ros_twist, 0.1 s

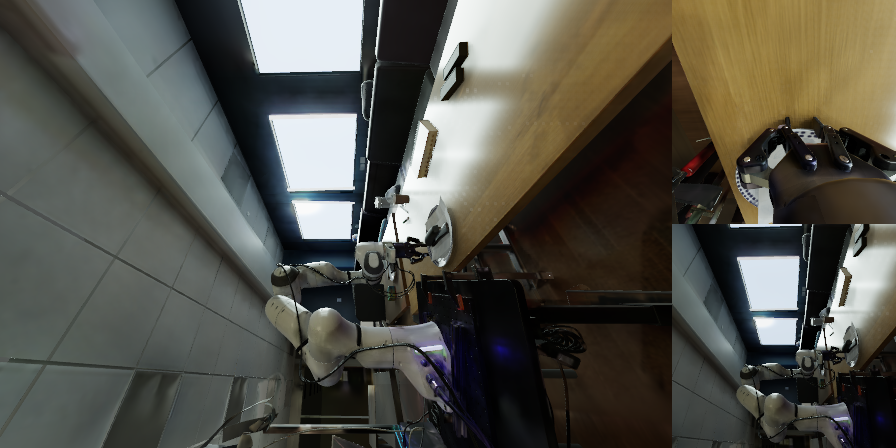R 348 309 12, 1 -1 -100, 96 29 1, 44. Camera 184 -760 414, 27 96 3, 0 3 -100

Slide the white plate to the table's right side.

twist: {linear: {x: 0.034, y: -0.104, z: -0.004}, angular: {x: 0.00, y: 0.00, z: 0.00}}
gripper: {position: 0.045}
